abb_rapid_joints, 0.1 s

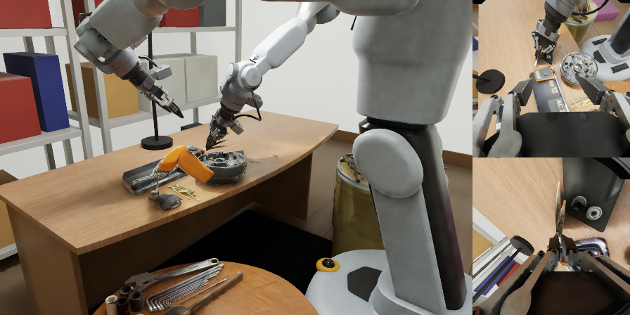R joints 23 82 -94 76 -79 36 -34, 591 36 38, 50 7 -86, -74 55 -39, 8. L joints 151 54 -94 -47 -58 -22 82, 563 199 193, -20 -64 -74, -95 30 0, 83. Camera -213 900 448, 58 -74 -35, -79 -62 1
T_ROB_R: MoveAbsJ [22.8,82.1,-94.0,76.4,-79.0,36.0,-33.5], vmax, fine, tool0;
T_ROB_R: g_MoveTo 8.3;
T_ROB_L: MoveAbsJ [151.1,53.8,-94.1,-47.0,-58.5,-21.7,82.4], vmax, fine, tool0;
T_ROB_L: g_MoveTo 82.5;

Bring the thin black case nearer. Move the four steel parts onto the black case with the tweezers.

T_ROB_R: MoveAbsJ [24.9,81.9,-94.5,77.8,-77.3,36.0,-33.7], vmax, fine, tool0;
T_ROB_R: g_MoveTo 4.0;
T_ROB_L: g_MoveTo 84.3;
